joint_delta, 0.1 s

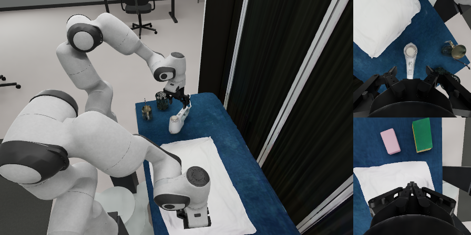R joints -2 -8 -1 -158 -2 150 44, 386 -271 115, 0 -1 -100, -100 0 0, 1. L joints -2 -13 18 -152 6 139 93, 398 367 170, 0 -1 -100, -81 58 -1, 85. Camera 291 -581 999, 8 71 -70, 99 -10 0

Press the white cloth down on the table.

R495565496514488550494499 L494540505504492532515500
